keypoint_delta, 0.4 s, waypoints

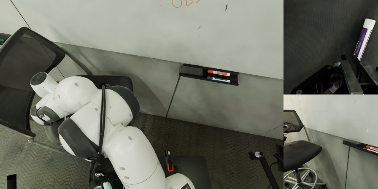R -412 987 386, 1 100 -4, -91 -1 -41, 12. Camera 1009, 0 89 45, 100 0 0

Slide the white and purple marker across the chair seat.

R479505476530499501471500500
